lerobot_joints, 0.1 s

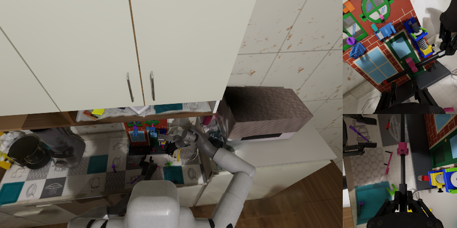R joints 83 37 -89 -87 40 40 50, 473 -26 174, 10 51 -85, 99 -8 7, 15. L joints -10 39 61 -127 -23 32 60, 424 91 184, 99 -7 -15, -13 -89 -44, 30. Camera -78 -32 1231, 63 -2 -77, -1 -100 2
{"right_j1.pos": 83.3, "right_j2.pos": 37.1, "right_j3.pos": -88.6, "right_j4.pos": -86.9, "right_j5.pos": 40.0, "right_j6.pos": 40.1, "right_j7.pos": 49.6, "right_grip.pos": 21, "left_j1.pos": -10.1, "left_j2.pos": 39.3, "left_j3.pos": 60.6, "left_j4.pos": -127.2, "left_j5.pos": -23.0, "left_j6.pos": 32.1, "left_j7.pos": 60.4, "left_grip.pos": 42}

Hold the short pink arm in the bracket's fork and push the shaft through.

{"right_j1.pos": 83.3, "right_j2.pos": 37.1, "right_j3.pos": -88.6, "right_j4.pos": -86.9, "right_j5.pos": 40.0, "right_j6.pos": 40.1, "right_j7.pos": 49.6, "right_grip.pos": 0, "left_j1.pos": -6.5, "left_j2.pos": 34.6, "left_j3.pos": 60.1, "left_j4.pos": -123.0, "left_j5.pos": -19.5, "left_j6.pos": 17.6, "left_j7.pos": 60.5, "left_grip.pos": 42}
